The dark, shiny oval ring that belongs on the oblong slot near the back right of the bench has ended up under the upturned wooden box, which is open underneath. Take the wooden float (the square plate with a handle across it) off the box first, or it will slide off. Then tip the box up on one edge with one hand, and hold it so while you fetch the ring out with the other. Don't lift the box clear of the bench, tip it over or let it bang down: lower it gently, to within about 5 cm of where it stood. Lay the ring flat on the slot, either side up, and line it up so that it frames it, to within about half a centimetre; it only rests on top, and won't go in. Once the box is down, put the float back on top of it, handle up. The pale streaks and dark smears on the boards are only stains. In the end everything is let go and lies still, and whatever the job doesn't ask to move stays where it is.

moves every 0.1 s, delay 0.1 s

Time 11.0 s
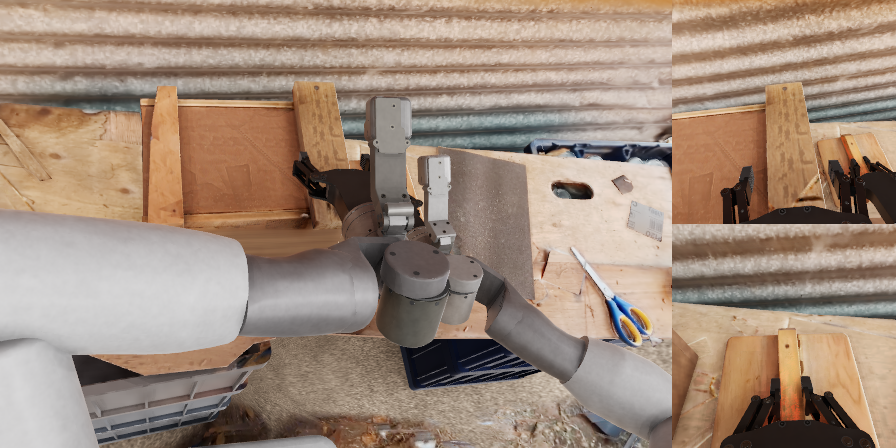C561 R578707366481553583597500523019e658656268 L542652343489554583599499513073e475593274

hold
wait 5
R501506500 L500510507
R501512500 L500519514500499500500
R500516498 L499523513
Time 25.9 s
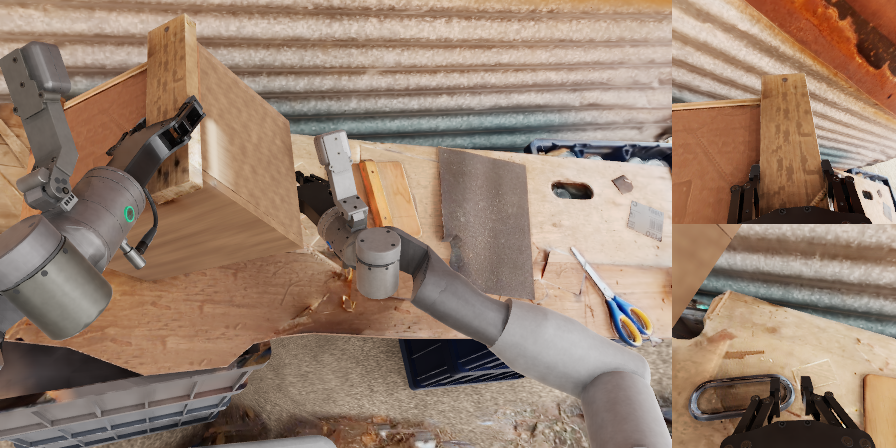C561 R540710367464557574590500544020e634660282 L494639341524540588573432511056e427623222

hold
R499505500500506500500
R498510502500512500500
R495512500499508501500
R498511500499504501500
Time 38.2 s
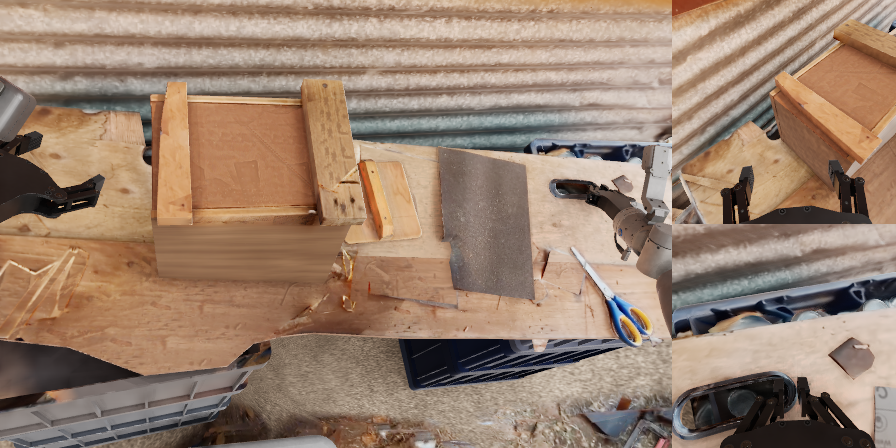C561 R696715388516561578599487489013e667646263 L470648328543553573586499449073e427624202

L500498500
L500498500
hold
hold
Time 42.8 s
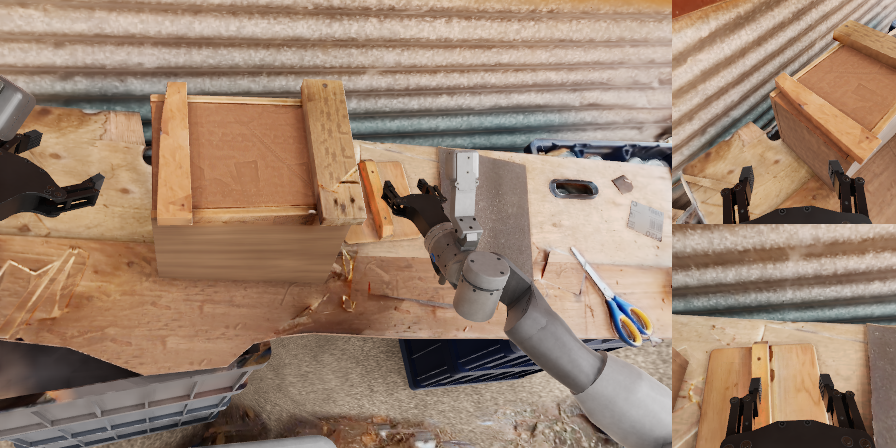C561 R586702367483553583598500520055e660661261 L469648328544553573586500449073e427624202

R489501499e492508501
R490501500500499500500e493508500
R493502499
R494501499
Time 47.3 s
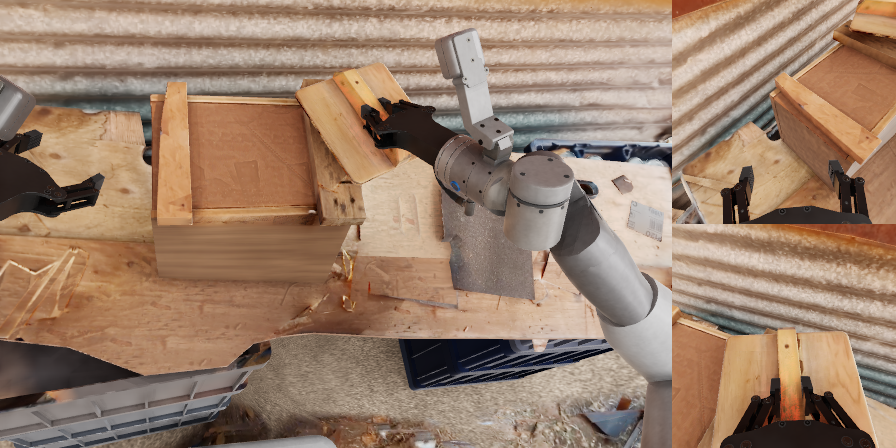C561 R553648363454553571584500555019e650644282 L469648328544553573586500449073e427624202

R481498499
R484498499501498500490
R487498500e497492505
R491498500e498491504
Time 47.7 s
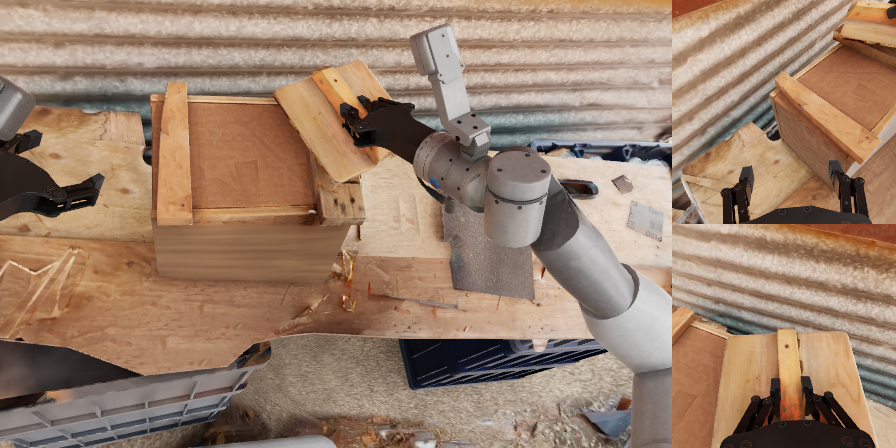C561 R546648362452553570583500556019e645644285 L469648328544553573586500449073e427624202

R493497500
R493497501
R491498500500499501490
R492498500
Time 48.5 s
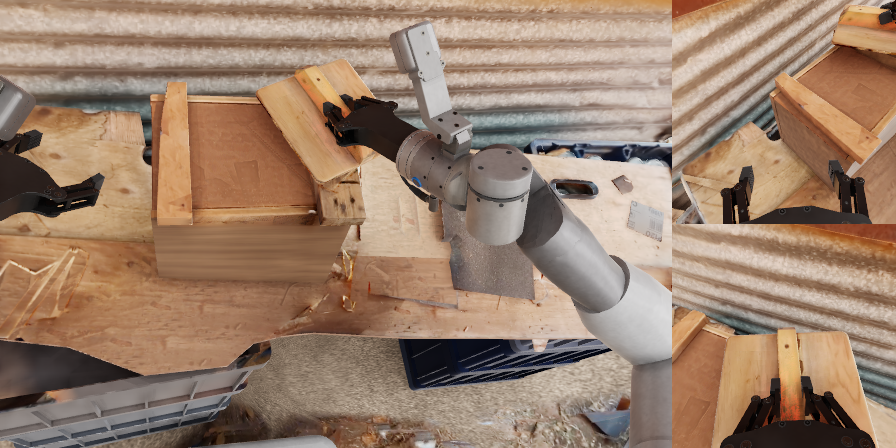C561 R542649362451553569582501557019e643642287 L469648328544553573586500449073e427624202

R499497500
R499497500
R499498500
R499498500
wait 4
R500505500
R500509500
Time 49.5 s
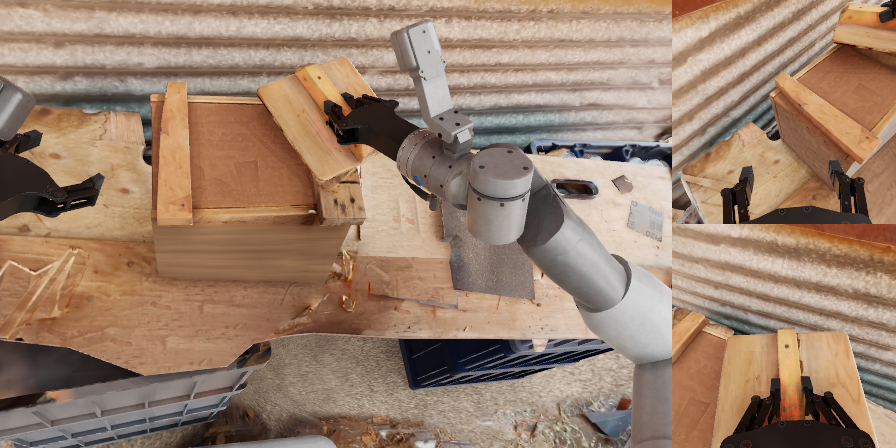C561 R542648362451553570582500557019e643641287 L469648328544553573586500449073e427624202

R500513499
R501512500
R501510500
R502509500
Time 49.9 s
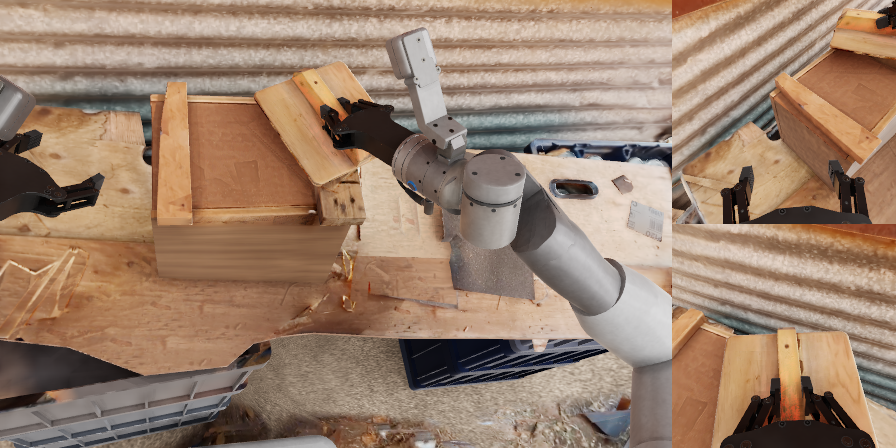C561 R541651362451552570582501557019e644642287 L469648328544553573586500449073e427624202

R502509500
R501509499
R501507499
R501505499500499499532
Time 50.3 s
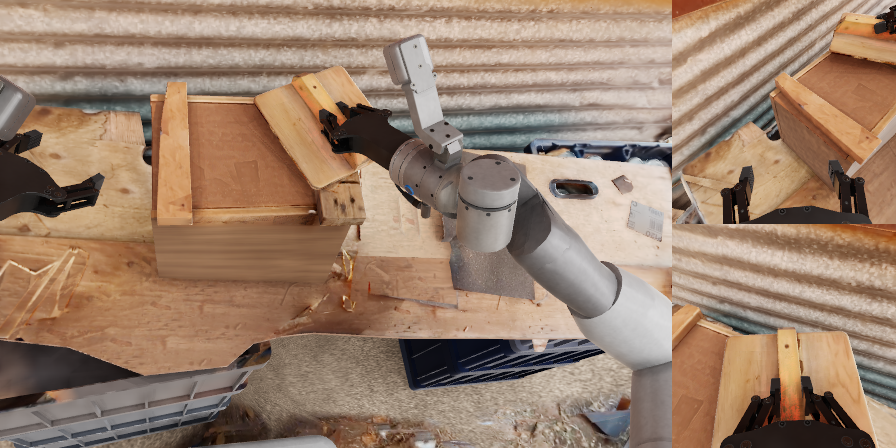C561 R541654362451553570582501557019e644643286 L469648328544553573586500449073e427624202

R501503500500500499532
R501503500500500500526
R500503499500500500507
R501503499
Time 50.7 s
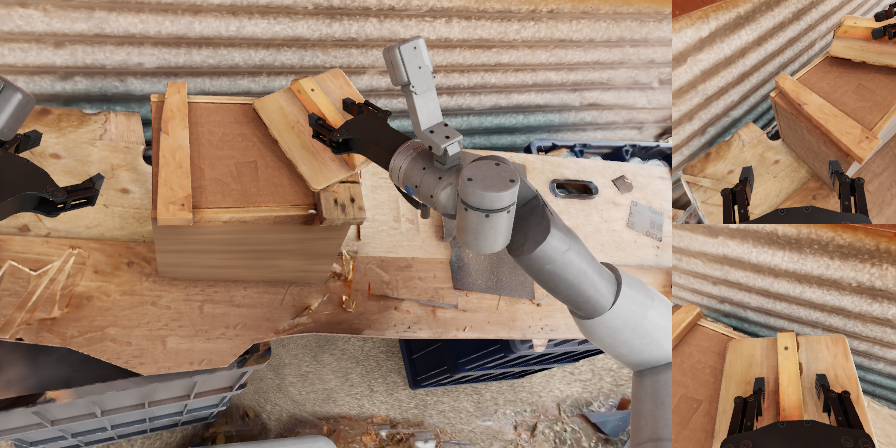C561 R541654362451552570582500557049e644643286 L469648328544553573586500449073e427624202

R500502500
hold
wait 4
R506482498
R512463495
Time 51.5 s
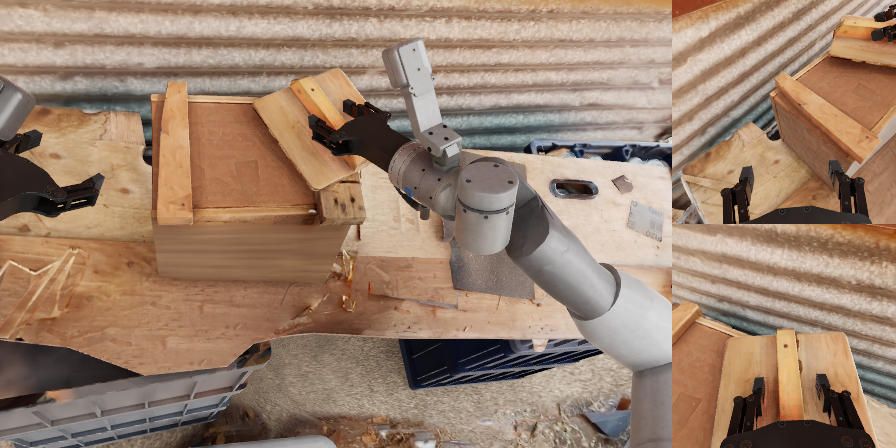C561 R542654362451553569582500557049e645643285 L469648328544553573586500449073e427624202

R525464498
R533481499
R533493499
R532496498
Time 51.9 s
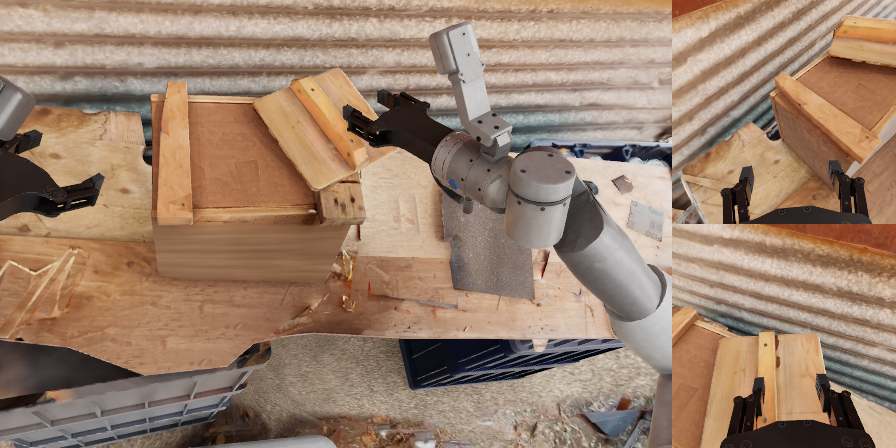C561 R552644361451553570582500557049e652639283 L469648328544553573586500449073e427624202

R533498498
R532498499
R519498499e515490488
R516498499e513489489
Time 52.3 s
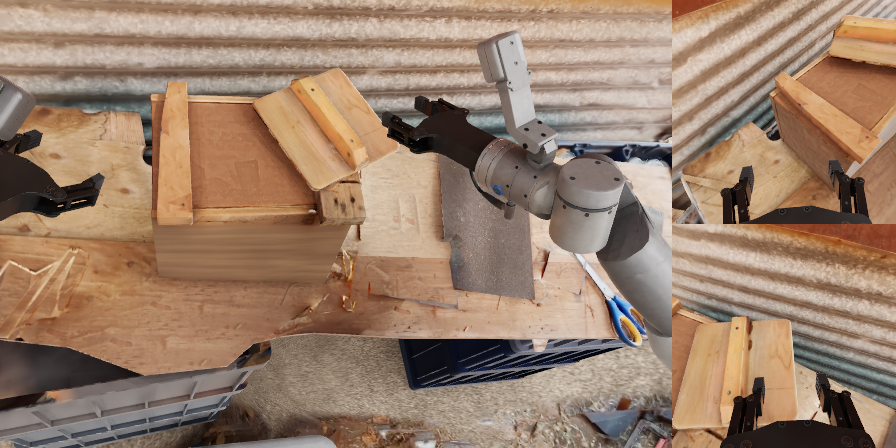C561 R563644360451553570582500557049e661637276 L469648328544553573586500449073e427624202

R516498499
R517498500
R513498499
R510498499
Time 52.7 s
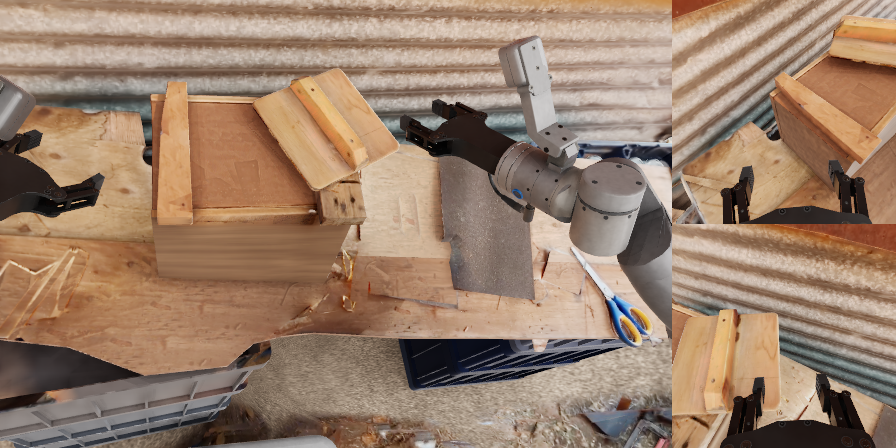C561 R569644360451553570582500557049e665634272 L469648328544553573586500449073e427624202

R508498500
R508499500
R508499500
R508498499e506492494
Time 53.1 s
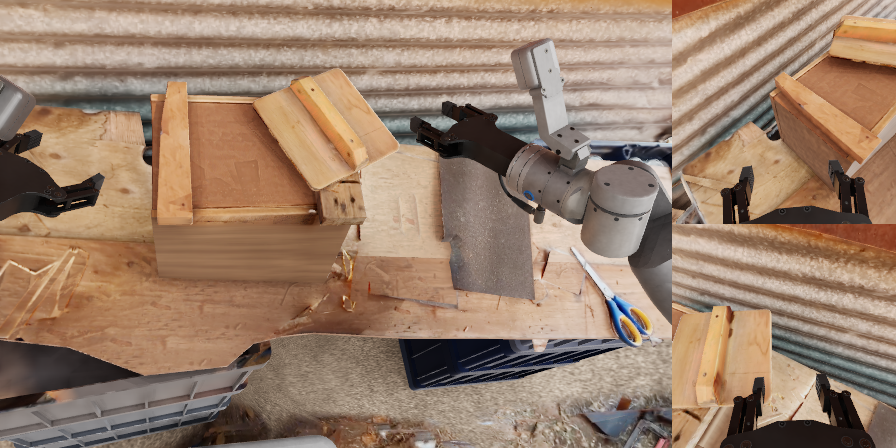C561 R573644360451553570582500557049e667633269 L469648328544553573586500449073e427624202

R507498499e506492494
R504498500
hold
R500498500
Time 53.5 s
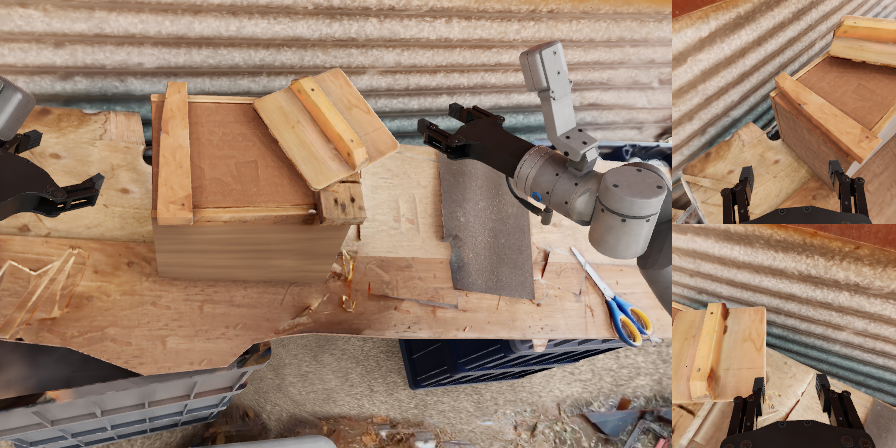C561 R575644360451553570582500557049e669632268 L469648328544553573586500449073e427624202

hold
hold
hold
hold
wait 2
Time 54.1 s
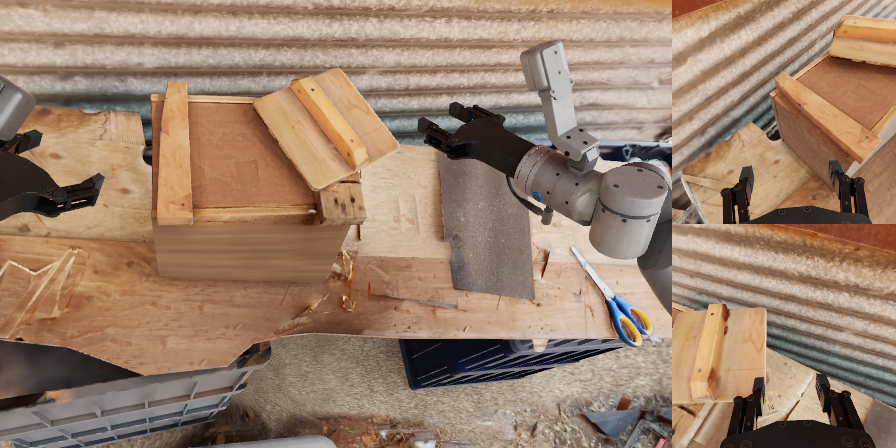C561 R575643360451553570582500557049e669631268 L469648328544553573586500449073e427624202

hold
hold
hold
hold
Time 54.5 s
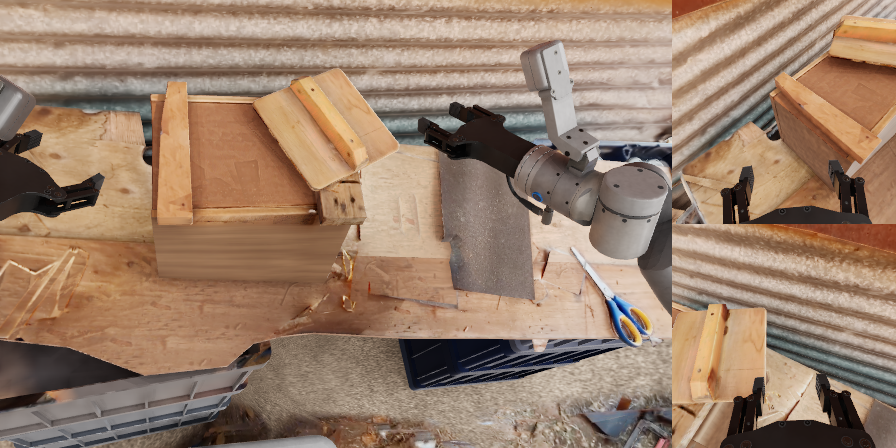C561 R575643360451552570582500557049e669631268 L469648328544553573586500449073e427624202

hold
hold
hold
hold
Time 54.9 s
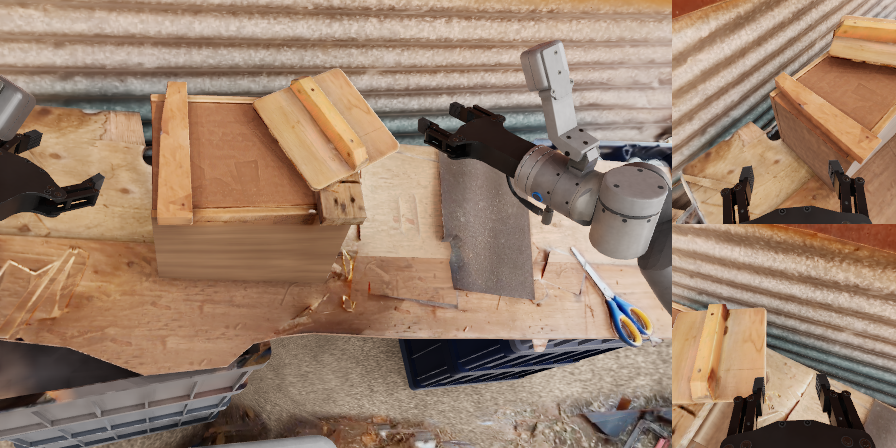C561 R575643360451552570582500557049e669631268 L469648328544553573586500449073e427624202

done
